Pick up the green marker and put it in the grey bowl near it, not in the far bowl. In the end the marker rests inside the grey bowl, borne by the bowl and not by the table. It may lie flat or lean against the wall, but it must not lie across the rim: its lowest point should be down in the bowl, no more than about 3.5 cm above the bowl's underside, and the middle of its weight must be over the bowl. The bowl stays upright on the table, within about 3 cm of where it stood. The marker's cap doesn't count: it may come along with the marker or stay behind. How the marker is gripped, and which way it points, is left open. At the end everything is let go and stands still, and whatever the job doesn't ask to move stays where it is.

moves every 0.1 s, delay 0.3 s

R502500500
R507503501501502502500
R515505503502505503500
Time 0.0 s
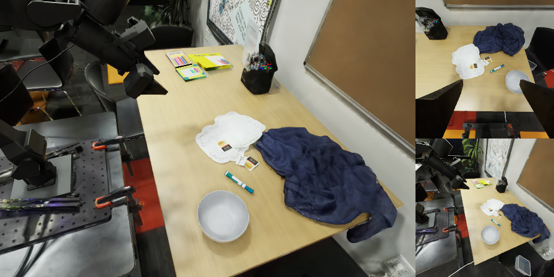C546 R473577367569568526535501406086

R524507505502508503500
R531510505503510504500
R537514506504511505500
R542520507504513506500
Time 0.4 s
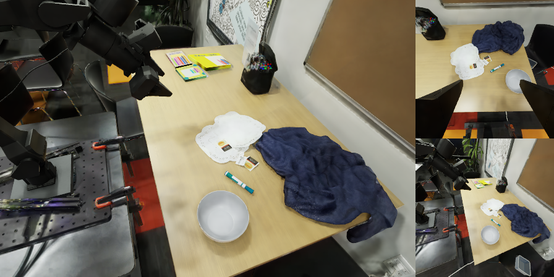C546 R477578368568569524531502405086

R546527508504515507500
R548532508504516507500
R550539509504517506500
R550546508504518506500
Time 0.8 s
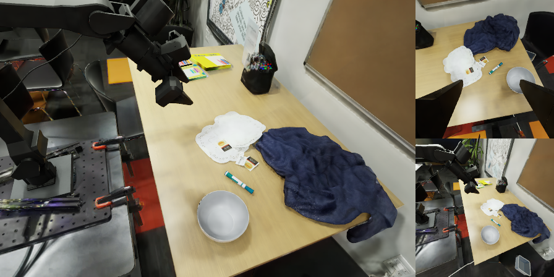C546 R492586371566574515514508401086

R549552507504519505500
R546559506504518505500
R542563504504518504500
R537565502503518503500
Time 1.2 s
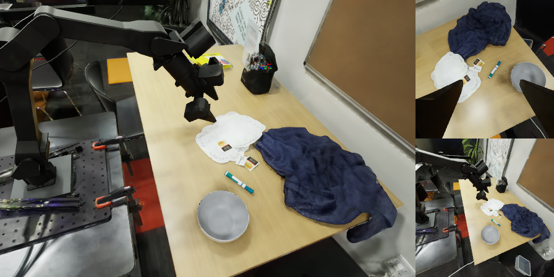C546 R512603374562579503489512401086

R532567501503518502500
R526567500502517502500
R520565499502516502500
R515561496501515501500
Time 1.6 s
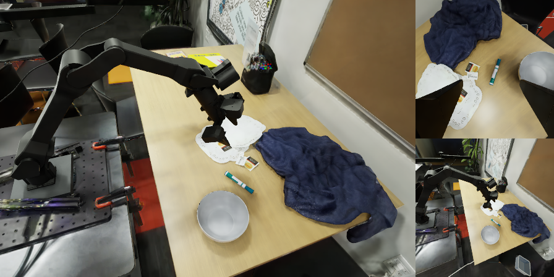C546 R527629375556582491464515408086

R511555496501513500500
R507548496501511500500
R505539497501509500500
R503529497501506500500
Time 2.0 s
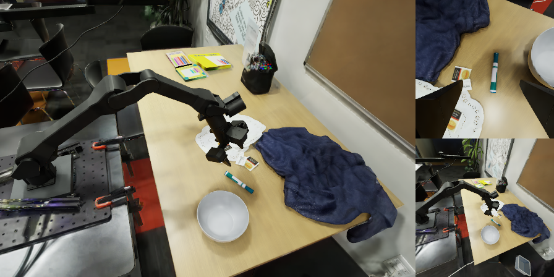C546 R534656373551583480444515418086

R502515498500504499500
R501506500
hold
hold
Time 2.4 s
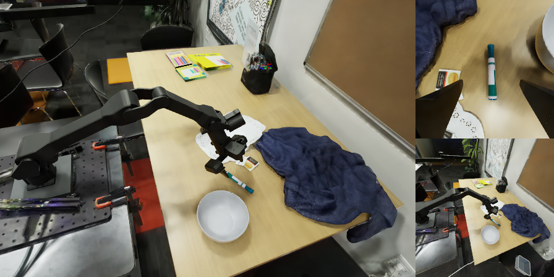C546 R535670372549584475436515425086

hold
hold
hold
R501505499501500500460
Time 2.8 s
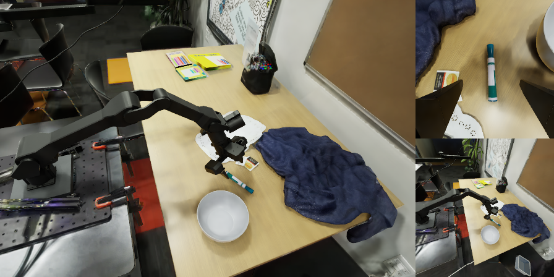C546 R535671372549583474435515426086

R503510498501501500460
R504513498501501500471
R503511499501501499492
R503509499501500499508
R502507499
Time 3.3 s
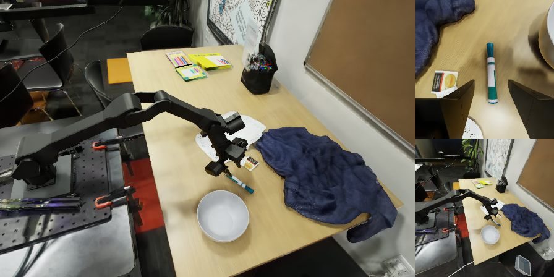C546 R536674371549583474434515426042

R502507500
R501507500
R500508500
R501507500
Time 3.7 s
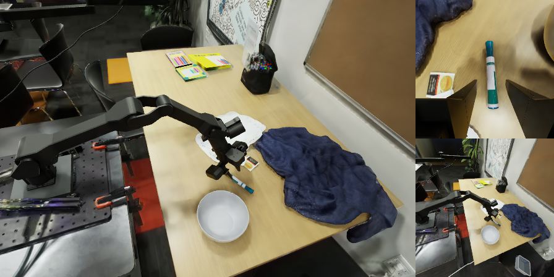C546 R536677370549583474434517427042

R501506501
R501506500501501500500
R501505500
R501504501
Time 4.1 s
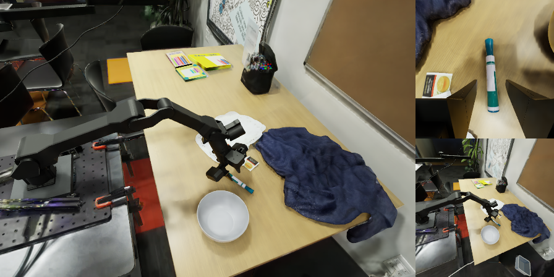C546 R537680370549583474434517427042

R500504500
R500505500
R500506500
R501504500
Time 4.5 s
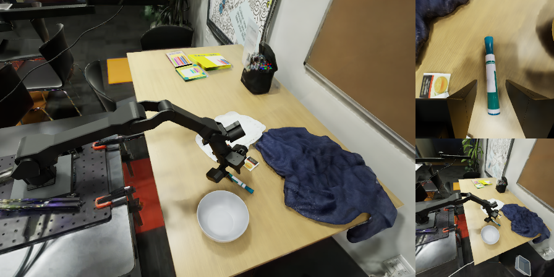C546 R537681370549583475433517428042

R501503500500500499490
R501503500500500499490
R499505500
R500505500
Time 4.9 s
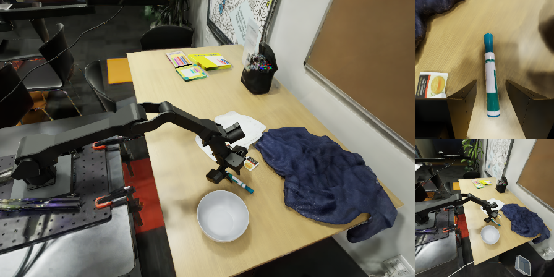C546 R537683370549583475433517427042

R500504500
R500502500500500500475
R500501500500500500475
R499501501500499500489
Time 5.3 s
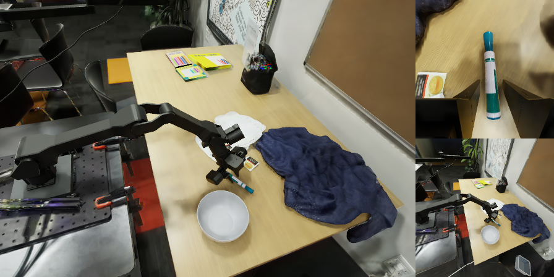C546 R537685370550583475433518428033

R500501501500499500494
R500502500500500501494
R500500501500500500494
hold
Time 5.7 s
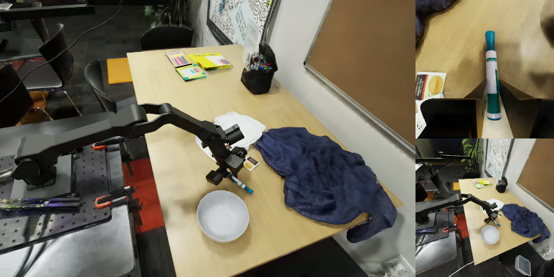C546 R537685370550583475434518428014

hold
hold
hold
R498481498500500501490
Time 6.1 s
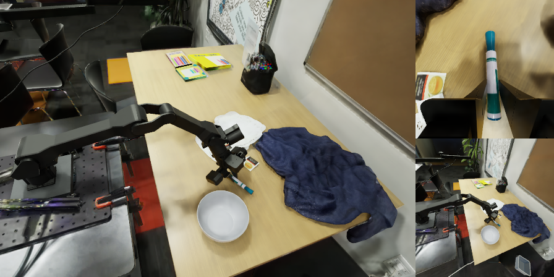C546 R537685370550583475434518427014

R496463495
R492456484500500502490
R488460474499500503490
R483470465499500505490
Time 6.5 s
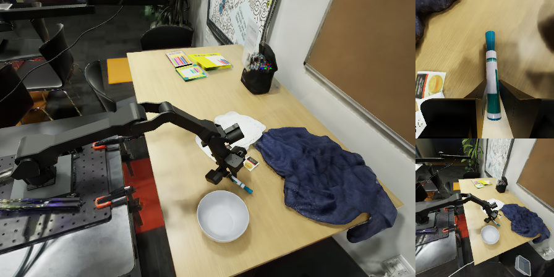C546 R536684370549583474433517427014

R482473464499499505490
R482473463499499504490
R481473462498500504490
R481472463499500504490
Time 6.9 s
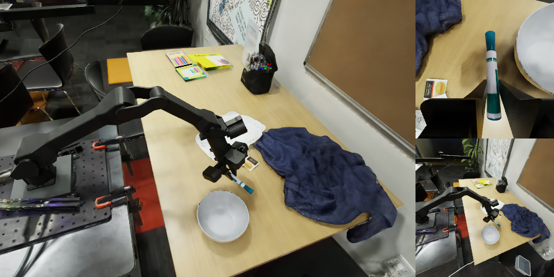C546 R532666359544586474433513427014

R481472462499500504490
R490483478
R497494493
hold
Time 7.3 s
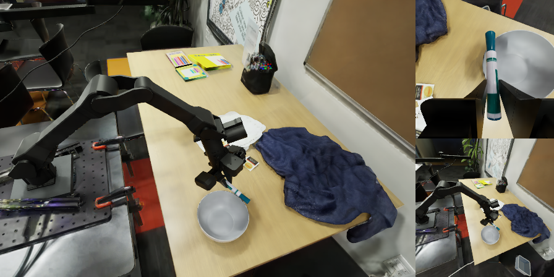C546 R524656345539588473432508427014

hold
R500498499
hold
hold
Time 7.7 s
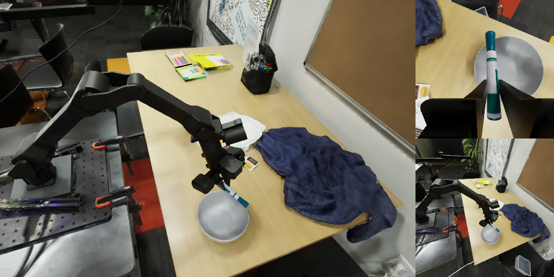C546 R522653341538589473433506426014

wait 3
R500516494499500501490
R495551480497500503490
R487578469496500504490
R484568473496500504490
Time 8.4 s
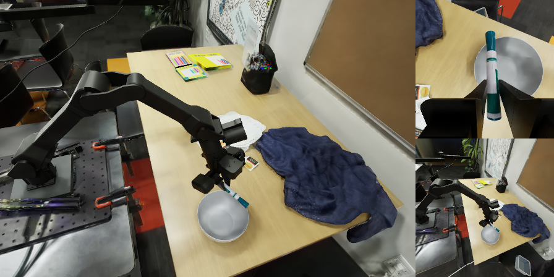C546 R523653341538588473432507427014

R491532487
R500505499
hold
hold
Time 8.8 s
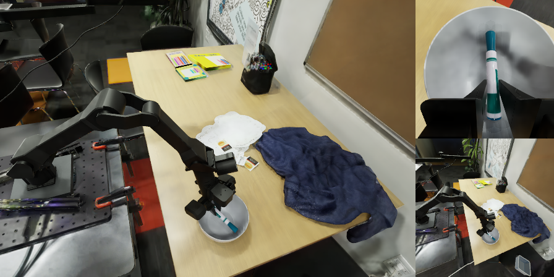C546 R517677331534589469432500427014

hold
hold
R500499500500500500519
R500500500500500500519
R500500500500500500516
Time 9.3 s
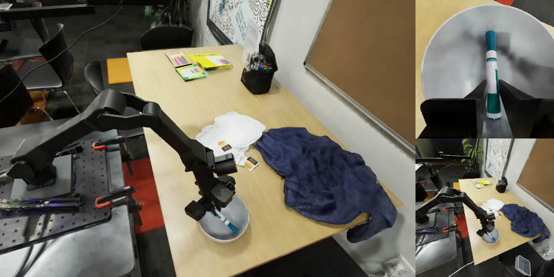C546 R518677331534589469432500426014

hold
hold
hold
hold
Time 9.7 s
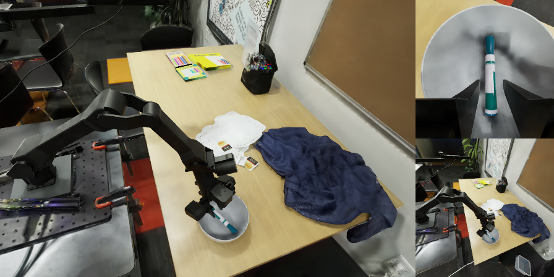C546 R518677331534589469432500426033

hold
R499476499
R498452499
R500438500500500500512
R499439500500500500512
R498465500500500500507
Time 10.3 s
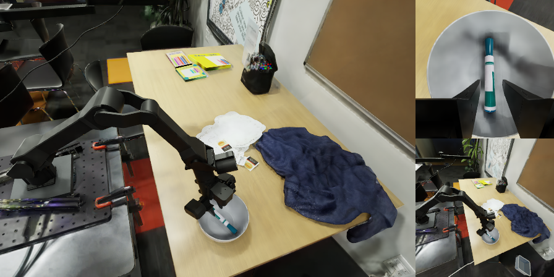C546 R517671331534589469432500426033

R500488500
R499502500
hold
hold
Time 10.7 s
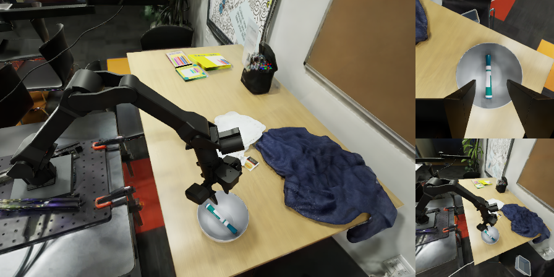C546 R518652331534589469432500426046

hold
hold
hold
hold
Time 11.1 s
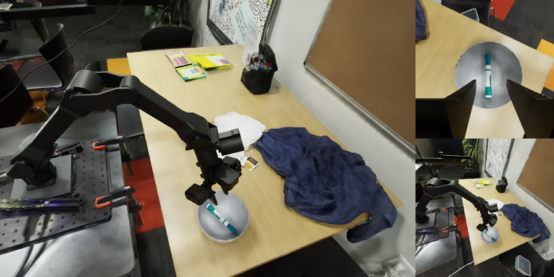C546 R518653331534589469432500426045

hold
hold
hold
hold
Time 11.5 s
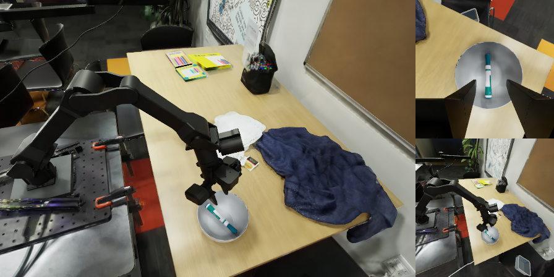C546 R518653331534589469432500426045

hold
hold
hold
hold
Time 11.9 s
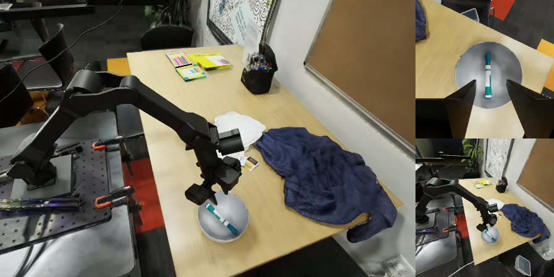C546 R518653331534589469432500426045

done
